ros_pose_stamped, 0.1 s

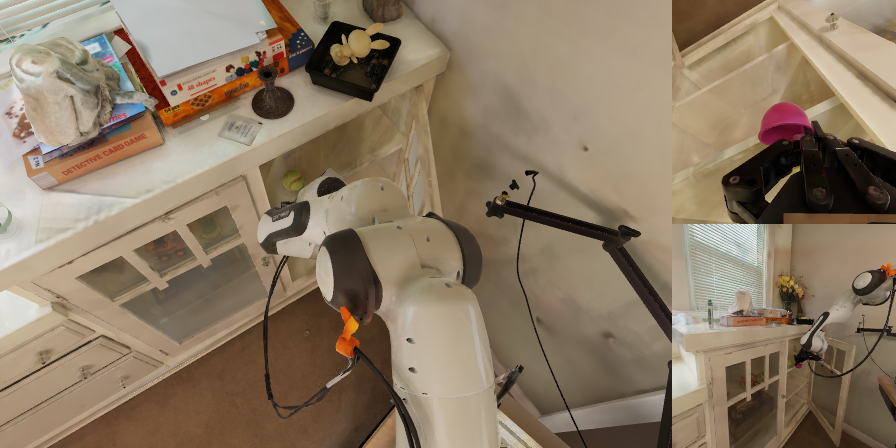R 645 -334 74, 46 -8 -88, 59 77 24, 6. Camera 176 13 1138, 31 -32 -90, -72 -69 0
pose: {position: {x: 0.6447, y: -0.3344, z: 0.0741}, orientation: {x: 0.333, y: 0.911, z: 0.043, w: 0.239}}
gripper: {position: 0.0064}

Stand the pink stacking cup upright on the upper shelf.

pose: {position: {x: 0.6920, y: -0.3567, z: 0.0565}, orientation: {x: 0.323, y: 0.900, z: 0.047, w: 0.288}}
gripper: {position: 0.0000}
